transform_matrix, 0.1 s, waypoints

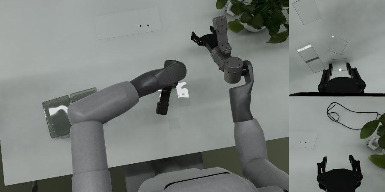R 574 -217 114, 81 13 -58, 14 -99 -2, 72. L 389 -35 27, -1 1 -100, 32 95 1, 46. Camera 220 83 1131, 13 -2 -99, -16 -99 0
right matrix: 0.576 0.143 0.805 0.574 0.068 -0.990 0.127 -0.217 0.815 -0.018 -0.579 0.114; gripper: 0.072
left matrix: -0.948 0.317 -0.010 0.389 0.317 0.949 0.011 -0.035 0.013 0.007 -1.000 0.027; gripper: 0.046

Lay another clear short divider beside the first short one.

left matrix: -0.950 0.312 -0.007 0.393 0.312 0.950 0.001 -0.038 0.007 -0.002 -1.000 0.055; gripper: 0.039
